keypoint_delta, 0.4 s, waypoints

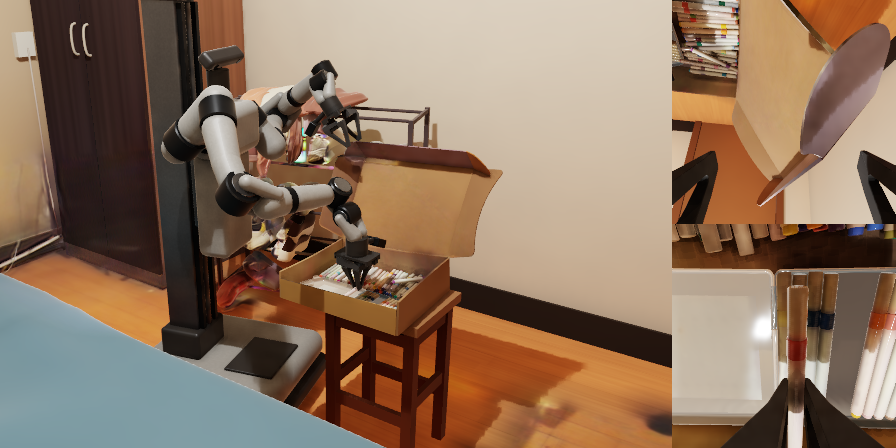R 55 770 1653, 2 100 3, 81 0 -58, 10. L 47 471 1998, 53 82 -21, 37 1 93, 89. Camera 829, 0 34 94, 100 0 0

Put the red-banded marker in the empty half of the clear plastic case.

R481506512503500496491500504
